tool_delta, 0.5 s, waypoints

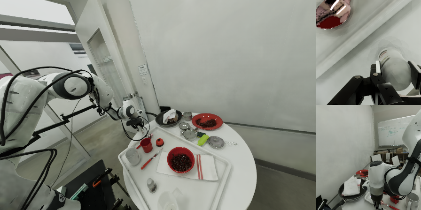R -319 525 727, 2 100 3, -100 2 -4, 38. Camera 592, -10 38 92, 97 25 0

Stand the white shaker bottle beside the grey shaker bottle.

R515504485498503500462
